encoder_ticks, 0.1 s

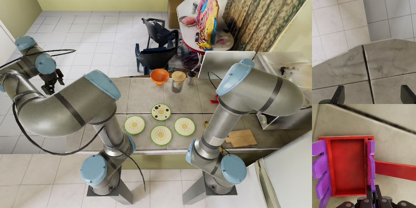R joints 59 -75 117 -135 -83 129, 528 -430 75, 9 7 -99, -35 94 4, 6. L joints -42 -92 -102 -78 90 -33, 430 581 242, 0 0 -100, 99 -17 0, 79. Camera -191 47 997, 57 -2 -82, -1 -100 1
2718,1190,3376,510,1100,3518,6,1567,997,892,1166,3072,1677,79

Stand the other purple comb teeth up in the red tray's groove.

2716,1189,3381,506,1101,3516,0,1567,997,892,1166,3072,1677,80
